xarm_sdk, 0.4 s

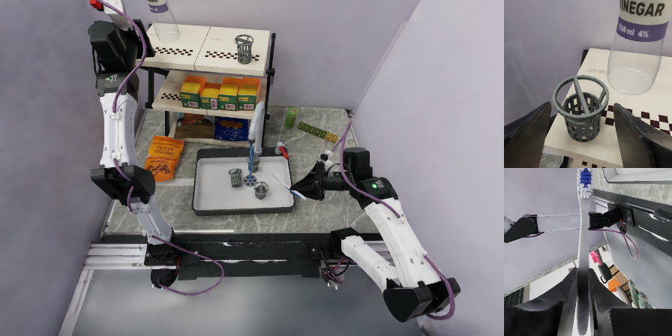R 148 -123 260, 27 86 -43, -34 -33 -88, 13. L 566 370 493, 99 10 9, 11 -99 0, 69. Camera -131 33 864, 51 -3 -86, -3 -100 2
right.set_servo_cartesian([148.4, -123.0, 260.1, -115.9, 11.6, -22.8])
right.set_gripper_position(125)
left.set_servo_cartesian([566.4, 370.4, 492.8, -2.0, -84.9, -171.9])
left.set_gripper_position(675)

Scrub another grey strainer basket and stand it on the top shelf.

right.set_servo_cartesian([148.4, -123.0, 260.0, -115.9, 11.6, -22.8])
right.set_gripper_position(0)
left.set_servo_cartesian([493.5, 345.2, 481.9, -9.1, -85.8, -171.9])
left.set_gripper_position(681)
